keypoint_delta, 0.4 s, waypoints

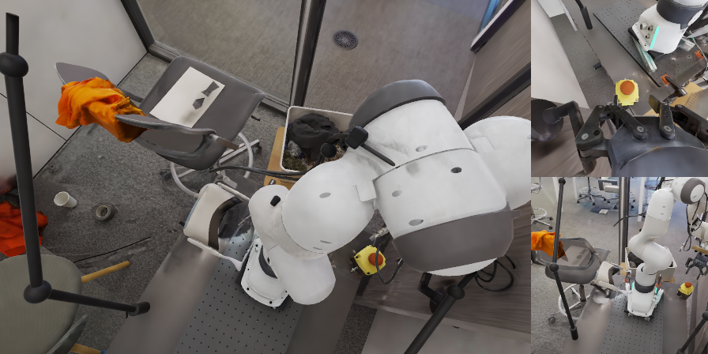R 366 842 97, -54 78 -33, -52 1 86, 71. Camera 1165, 0 93 36, 100 0 0

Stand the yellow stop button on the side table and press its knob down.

R505504493499504508502500500
